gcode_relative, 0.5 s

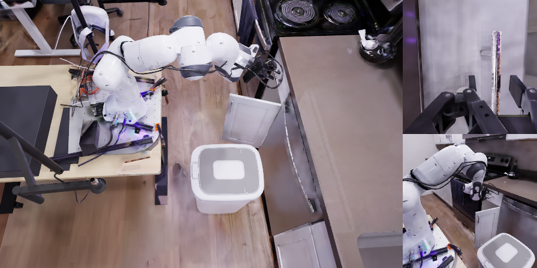R 765 153 -117, 88 -20 -44, -45 0 -89, 45. Camera 279 -743 989, 5 45 -89, 100 -7 2

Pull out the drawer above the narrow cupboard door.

G91 G1 X0.8 Y-0.3 Z-1.2 A0.0 B0.0 C0.0 S44.0
